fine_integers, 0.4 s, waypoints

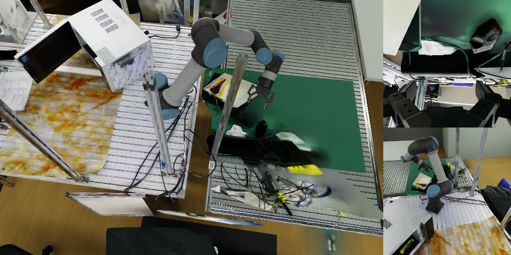R -323 454 105, 77 22 -59, -34 94 -9, 84. Camera 543 753 1472, -33 -31 -89, -68 74 0
-32334,45379,10451,-4329,21631,925,8440

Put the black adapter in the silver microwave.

-32468,53251,5035,-3581,22112,1724,8464
